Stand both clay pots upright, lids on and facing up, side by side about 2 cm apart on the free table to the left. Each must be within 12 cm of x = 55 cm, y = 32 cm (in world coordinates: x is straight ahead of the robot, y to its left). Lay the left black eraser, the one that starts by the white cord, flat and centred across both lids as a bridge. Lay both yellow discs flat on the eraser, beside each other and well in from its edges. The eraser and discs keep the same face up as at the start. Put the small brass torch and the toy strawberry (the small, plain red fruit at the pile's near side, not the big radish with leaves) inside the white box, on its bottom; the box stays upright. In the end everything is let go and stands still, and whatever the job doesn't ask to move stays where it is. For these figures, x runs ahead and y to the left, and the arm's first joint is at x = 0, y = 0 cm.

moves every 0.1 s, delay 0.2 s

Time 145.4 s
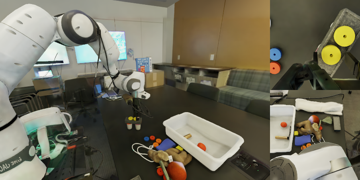C517 R496617433488599496469500595050e441476369

R498486497
R496473495
R490458492
R483447489
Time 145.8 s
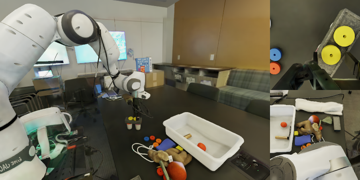C517 R496616433488599496469500595050e440474368

R471441484
R462439481
R466456482
R475472485
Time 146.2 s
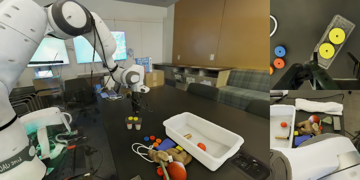C517 R493601432488599496468500595050e436467364

R483488488
R489497490
R492500493
R494499495
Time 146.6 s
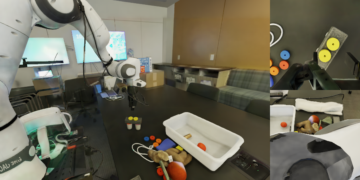C517 R488595430487599496468500595050e431460360

R496497497
R498496499
R500497500
hold
